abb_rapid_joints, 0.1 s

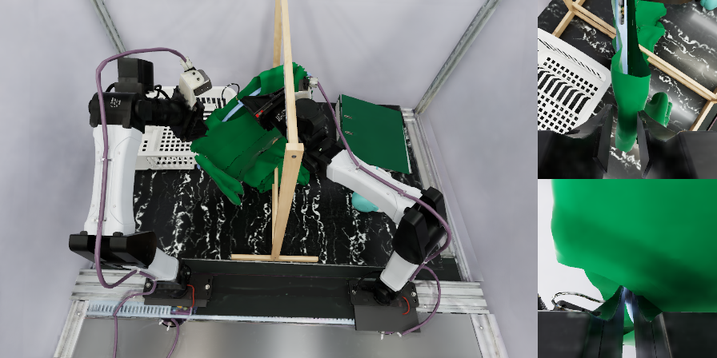R joints 44 102 89 14 7 71, 399 108 384, 79 61 2, 22 -24 -95, 7. L joints 0 88 112 -74 42 38, 326 211 362, 48 -67 -57, -81 -59 1, 25. Camera -135 45 918, 50 0 -87, 3 -100 2
T_ROB_R: MoveAbsJ [44.2,102.3,89.1,14.2,6.7,71.1], vmax, fine, tool0;
T_ROB_R: g_MoveTo 7.3;
T_ROB_L: MoveAbsJ [-0.4,88.0,111.9,-74.0,41.6,37.6], vmax, fine, tool0;
T_ROB_L: g_MoveTo 24.9;

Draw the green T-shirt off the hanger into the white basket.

T_ROB_R: MoveAbsJ [44.3,101.8,89.6,16.9,7.1,72.4], vmax, fine, tool0;
T_ROB_R: g_MoveTo 0.0;
T_ROB_L: MoveAbsJ [-0.4,88.1,111.3,-74.9,41.6,37.6], vmax, fine, tool0;
T_ROB_L: g_MoveTo 0.5;
